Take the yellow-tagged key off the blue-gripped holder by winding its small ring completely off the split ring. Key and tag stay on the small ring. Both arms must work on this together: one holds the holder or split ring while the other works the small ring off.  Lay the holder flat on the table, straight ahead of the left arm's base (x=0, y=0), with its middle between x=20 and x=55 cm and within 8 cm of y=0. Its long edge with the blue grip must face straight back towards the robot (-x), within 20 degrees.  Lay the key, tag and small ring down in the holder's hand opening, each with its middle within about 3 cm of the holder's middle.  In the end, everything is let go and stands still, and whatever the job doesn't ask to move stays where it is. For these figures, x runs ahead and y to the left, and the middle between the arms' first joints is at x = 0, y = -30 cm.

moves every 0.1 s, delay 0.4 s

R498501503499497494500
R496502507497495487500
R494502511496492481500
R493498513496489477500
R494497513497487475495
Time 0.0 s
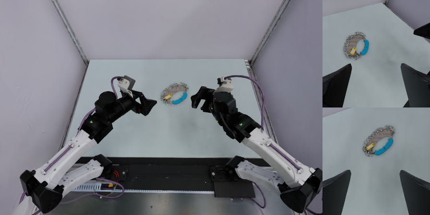C559 R539671362480538590593537505085 L480660359568514572573475436085

R496498512496486474495
R497501513496485474495
R497502513495485474500
R497503513495484474500
R496503513495484475500
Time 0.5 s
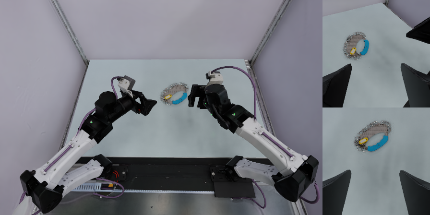C559 R536673367481548586598516513082 L480660359568514572573475436085

R497503514495483475500
R497504514495483476500
R497504515495482476495
R497505514494482477495
R497506514494481477495
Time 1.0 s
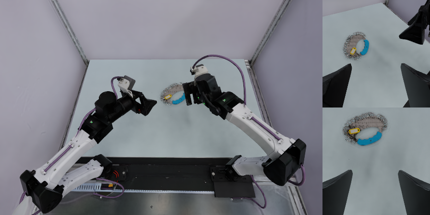C559 R533675372482560578595489530079 L480660359568514572573475436085

R497507514494481478500
R497508514493480478500
R497509515493480479500
R497510515493480479500
R498511514492479480500
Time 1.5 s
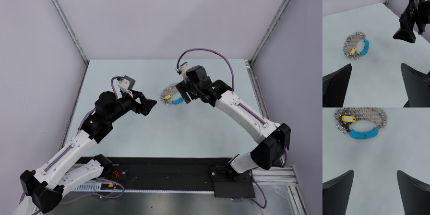C559 R530679378485571569581468550074 L480660359568514572573475436085

R497512514492479481495
R497512514492478481495
R497514513492478482495
R497515512491478482500
R497517512490478483500
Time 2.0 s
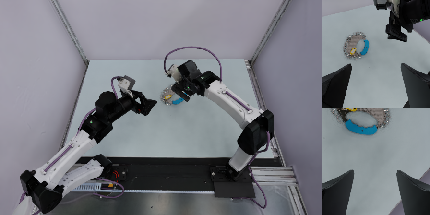C559 R528684384488580559558457570073 L480660359568514572573475436085

R498517512490478484500
R498519511490477484500
R498520510489477485500
R498520509489476486495
R498522509488476486495
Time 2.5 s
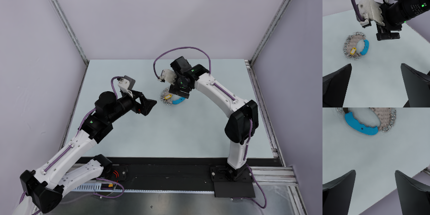C559 R525690390492587548529456585068 L480660359568514572573475436085

R499523507488476487495
R498524506487476487500
R499525504487476488500
R499526503486476489500
R500528501486475490500
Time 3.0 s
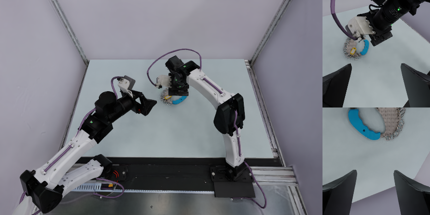C559 R523699396496593536499464593064 L480660359568514572573475436085

R500528501486475490500
R501528499486476491495
R501525498486478492495
R502521496487482494500
R503517494489485495500
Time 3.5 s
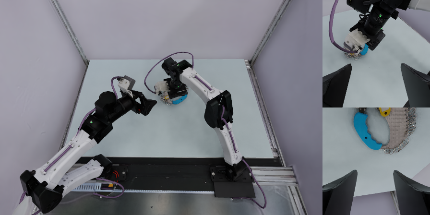C559 R520709400500597523470478593062 L480660359568514572573475436085

R504514492490487496500
R504511492491489497500
R503511493491490497500
R503511494491491497500
R504511494492492497500
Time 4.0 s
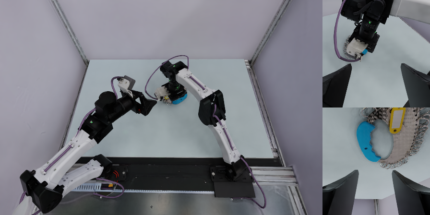C559 R519718402503599513449490586058 L480660359568514572573475436085

R505510492492493497500
R506509491492494497500
R506506492493496498500
R505505492494497498500
R506503492494499499500
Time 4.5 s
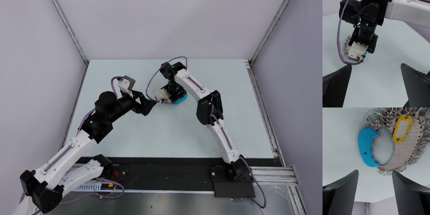C559 R518721402504600509440495580058 L480660359568514572573475436085

R505502493495499499500
R505502492495499499500
R505502493495499499500
R505502493496500499500
R504502495497500499500
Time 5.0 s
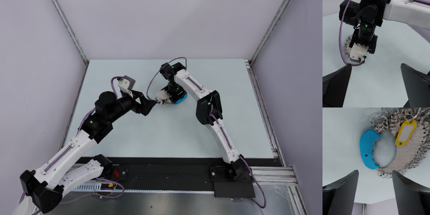C559 R519723402504600507437497578058 L480660359568514572573475436085

R502501497
R501501498
hold
hold
hold
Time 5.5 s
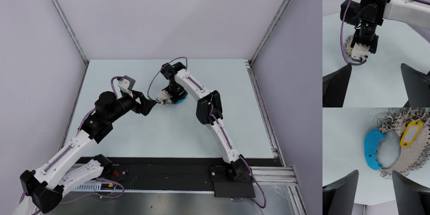C559 R520723401505600503437500578058 L480660359568514572573475436085

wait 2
R500507499500500501492
R501514498499500503492
R502520497498500503488
R501514499499500505493
R498502505503500507495
R496498507504500506500
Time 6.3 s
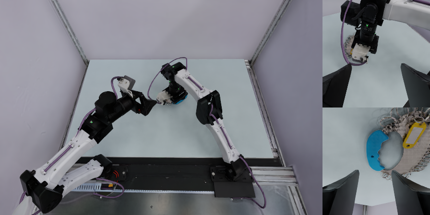C559 R520725399506600501437503578053 L480660359568514572573475436085

R496499506504500505500
R496501506504500504500
R497503505504500504500
R497506505503500504500
R497508505503500504500
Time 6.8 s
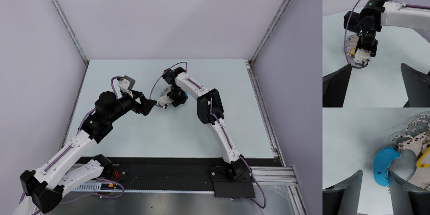C559 R522732397505600496437507578044 L480660359568514572573475436085

R497507504502500503500
R497507504502500503500
R497507504502500503500
R497507504502500503500
R497507504502500503500
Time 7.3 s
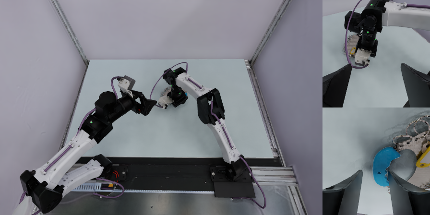C559 R522733397504600497437505578044 L480660359568514572573475436085

R497507504502500503500
R497507504502500503500
R497507504502500503500
R497507504502500503500
R497507504501500503500
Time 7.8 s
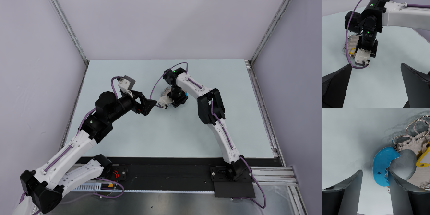C559 R522733397504600497437505578044 L480660359568514572573475436085

R497507504501500503500
R497507504501500503500
R497507504501500503500
R497502504501500503500
R497497504501500503500
R496497508501500503500
R494497512502500503500
R495498510
R499503503
R501507498
R501508498
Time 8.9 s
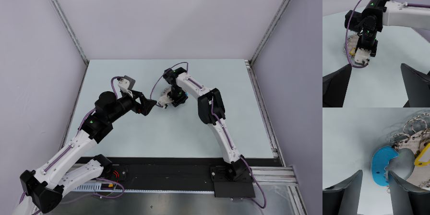C559 R521732398502600498437503578044 L480660359568514572573475436085

R501509498
R501508498
R501508498
R500507499
R500506500
